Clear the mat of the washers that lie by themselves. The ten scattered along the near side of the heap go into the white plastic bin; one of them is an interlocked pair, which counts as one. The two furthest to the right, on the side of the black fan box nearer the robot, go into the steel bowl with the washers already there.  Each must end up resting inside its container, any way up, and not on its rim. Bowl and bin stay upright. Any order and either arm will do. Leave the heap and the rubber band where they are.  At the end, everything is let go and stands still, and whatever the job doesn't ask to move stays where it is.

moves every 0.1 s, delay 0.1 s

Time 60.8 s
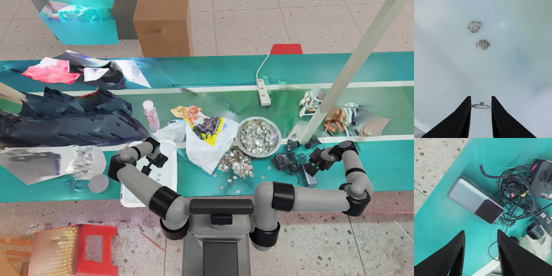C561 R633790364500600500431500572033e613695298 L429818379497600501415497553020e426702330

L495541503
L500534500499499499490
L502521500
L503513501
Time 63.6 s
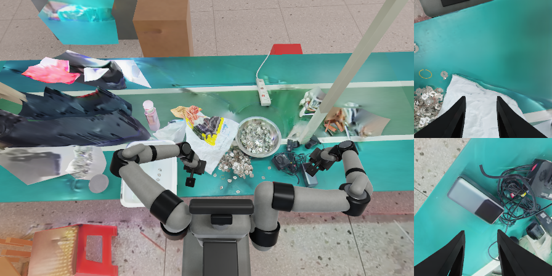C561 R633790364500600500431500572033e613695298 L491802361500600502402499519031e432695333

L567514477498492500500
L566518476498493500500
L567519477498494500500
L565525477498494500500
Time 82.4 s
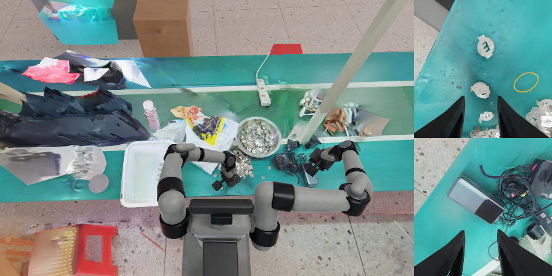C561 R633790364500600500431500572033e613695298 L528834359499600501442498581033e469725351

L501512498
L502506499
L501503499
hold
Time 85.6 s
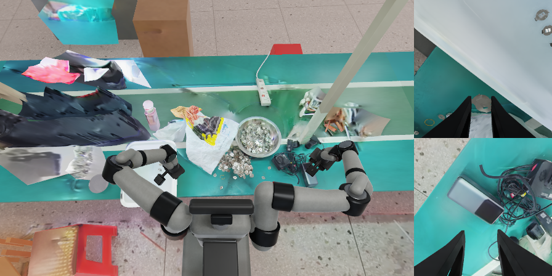C561 R633790364500600500431500572033e613695298 L450806362499600500429500571020e424692323

L433525505501495500490e486518492
L437537499499495500490
L453545496498496500490
L466544498
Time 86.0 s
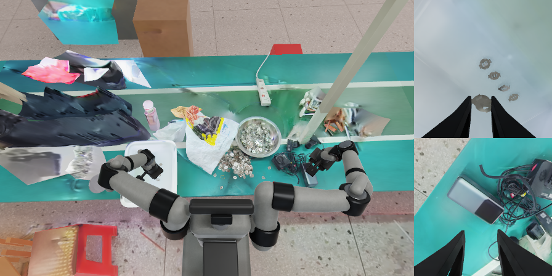C561 R633790364500600500431500572033e613695298 L422819364498600501424498565020e421699322

L487538500
L497532500500499499490
L500520501
L500512501
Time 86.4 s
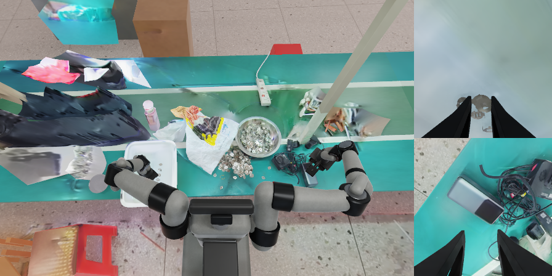C561 R633790364500600500431500572033e613695298 L419831363500600499424500565020e421708326

L501505503e505502506
L501501503e505500505
hold
L499497507
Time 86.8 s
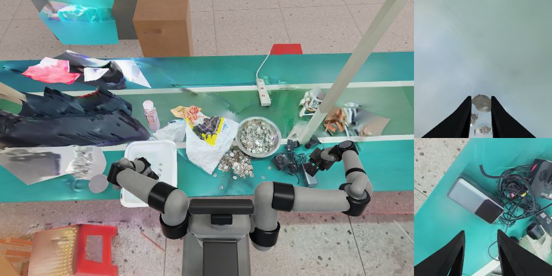C561 R633790364500600500431500572033e613695298 L420834361500600498425501566020e422710327

L499498506
L499498505
L499498504
L500499503
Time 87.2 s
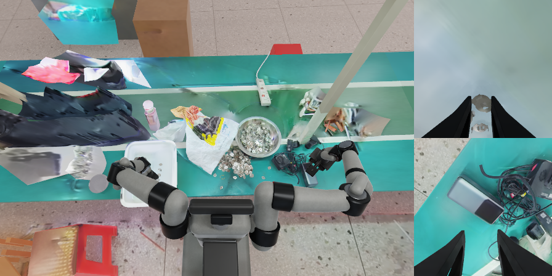C561 R633790364500600500431500572033e613695298 L419833362500600499424500565020e422710327

hold
hold
hold
L501490500500500500514
L502481500500500500514
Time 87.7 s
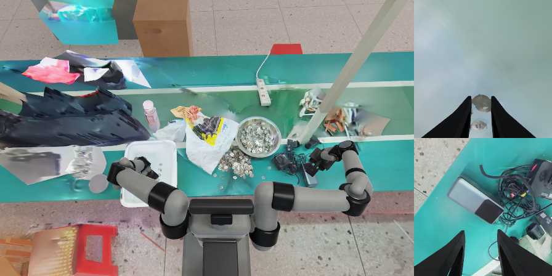C561 R633790364500600500431500572033e613695298 L420832363500600500424500565020e422707327

L510467501500500500513
L515460497
L532456499
L544456501501499500500
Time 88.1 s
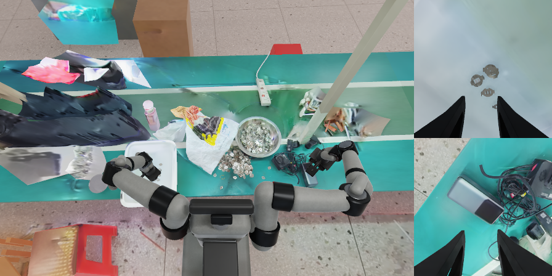C561 R633790364500600500431500572033e613695298 L428818364500600500424500565032e422698323

L555464500
L559471500501499499500
L562480501
L566487500500499499500
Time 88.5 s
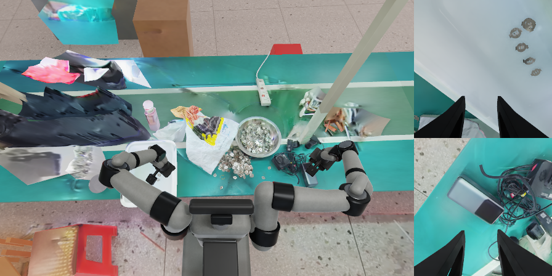C561 R633790364500600500431500572033e613695298 L452805365501600503422499562032e425691323

L568495499500499499500
L568499497
L568504496500501499500
L569508494500500499500
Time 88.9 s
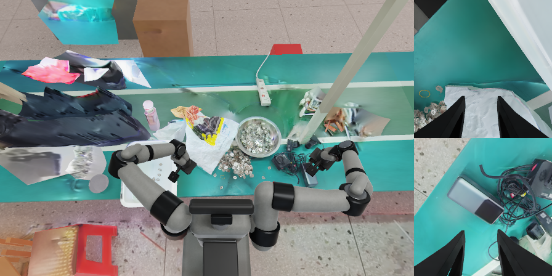C561 R633790364500600500431500572033e613695298 L479803367502600506421498561032e432692332

L569513494
L570514496500500499500
L568518497e532532528
L568520494499500498500e535536526
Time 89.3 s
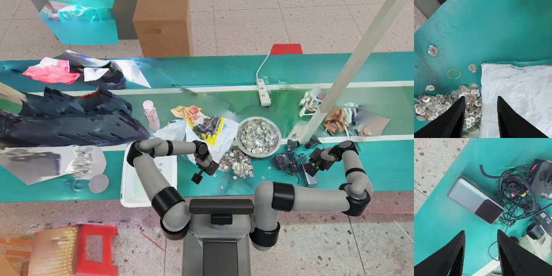C561 R633790364500600500431500572033e613695298 L507808367502600508419497559032e445701343

L567526494
L565529494499500499500
L554533495
L543535493
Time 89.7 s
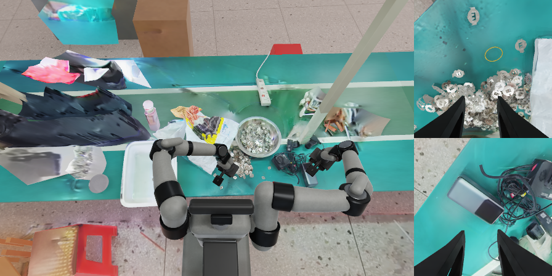C561 R633790364500600500431500572033e613695298 L531818366504600507418499558032e460715350

L523534495
L511530497500501499500
L504520496
L501514495
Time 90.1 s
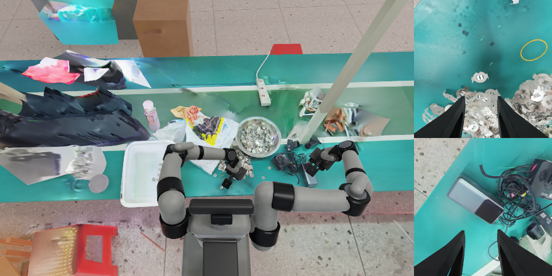C561 R633790364500600500431500572033e613695298 L537829367504600508418499558032e468725351

L502507496
L501503496
L501502496
L500502497
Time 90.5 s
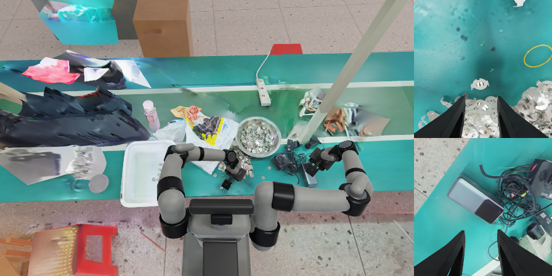C561 R633790364500600500431500572033e613695298 L537830367504600508418499558032e468726351

L500502497
L500502496
L500502497
L500502498
hold
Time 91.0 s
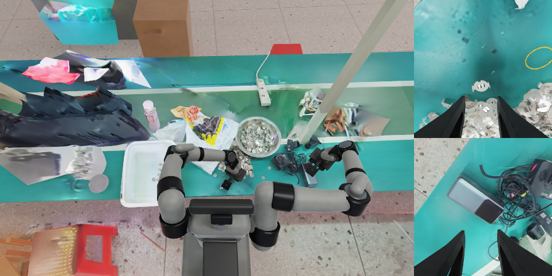C561 R633790364500600500431500572033e613695298 L537831366505600507419499558032e468727351

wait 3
L500508499500498500500
L500515499500497500500
L499516500
L500512501
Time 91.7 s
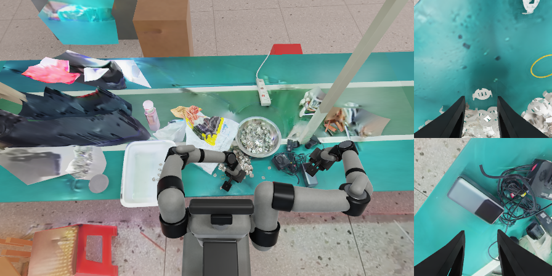C561 R633790364500600500431500572033e613695298 L537836366504600507417499556032e469729350

L502506502
L501504500
hold
hold
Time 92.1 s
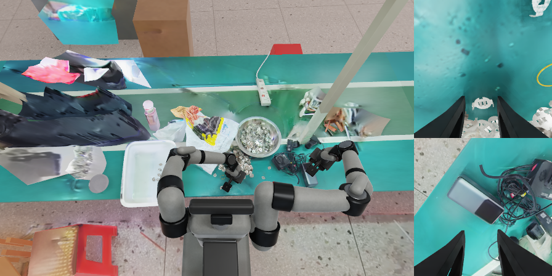C561 R633790364500600500431500572033e613695298 L537837365504600507417500556032e470731350

L500500502
L500500502
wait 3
L500500501500499500494
L500500502500499500494
L500500502500499500489
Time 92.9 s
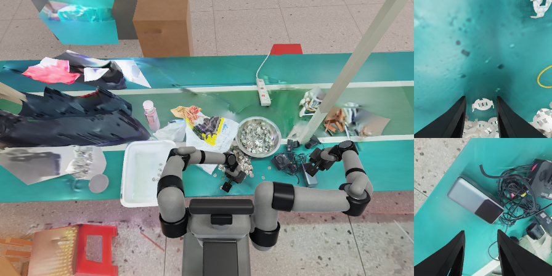C561 R633790364500600500431500572033e613695298 L537837366505600507417500556027e470731350

L500500501500500500489
L499500500500500501489
L500500500500500500489
L500500500500500500494
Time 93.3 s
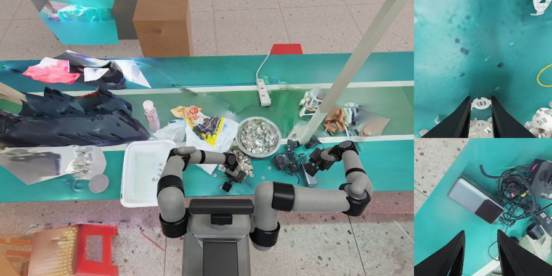C561 R633790364500600500431500572033e613695298 L537837366504600507417500556020e470731350

L500500500500500500494
L500500500500500500494
L500500500500500500504
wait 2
L499490499
L499480498
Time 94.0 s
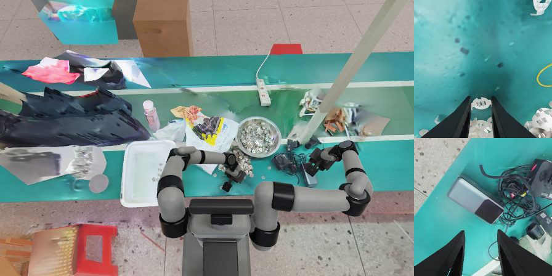C561 R633790364500600500431500572033e613695298 L538837365505600507417500556020e468729350

L489467499
L476459505
L455458508501498502500
L441461509501498502500
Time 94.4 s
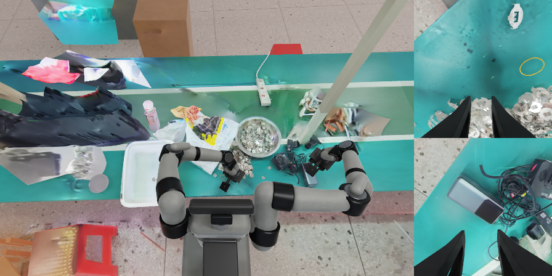C561 R633790364500600500431500572033e613695298 L530823363505600506418501557020e459719350

L433467509
L430472506499499502500
L429476506
L429477507500498501500
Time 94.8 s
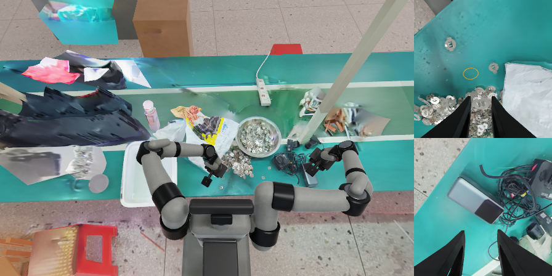C561 R633790364500600500431500572033e613695298 L504811366504600505417501555020e443704343

L428481505499498502500
L429484504
L429488505499498501500
L429491503
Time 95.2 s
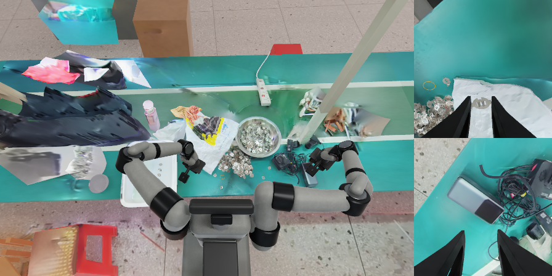C561 R633790364500600500431500572033e613695298 L477806368503600503416501554020e431695332

L428497503499498502500
L427501504499498502500
L431509503498498501500
L432516502
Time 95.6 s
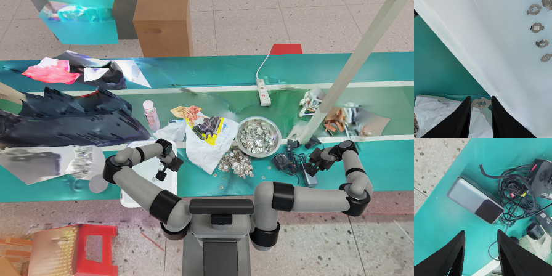C561 R633790364500600500431500572033e613695298 L448806372501600503415499553020e424694325

L438530498498499501500
L443538497
L458543497
L472544497498499500500
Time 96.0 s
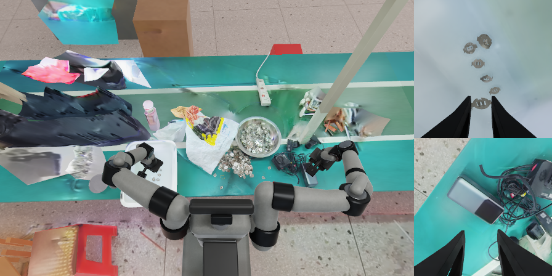C561 R633790364500600500431500572033e613695298 L422819372498600502414497551020e422702326

L489538497
L499530500
L502518501
L503511501
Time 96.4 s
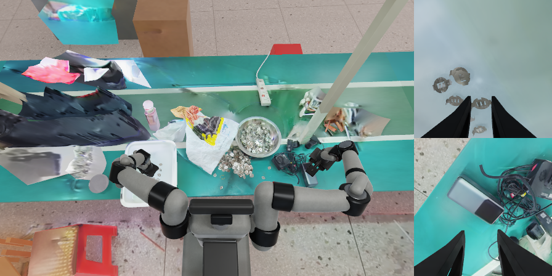C561 R633790364500600500431500572033e613695298 L419832371498600500414499551020e423711329

L503504502
L502501503
L502499503
L502499502
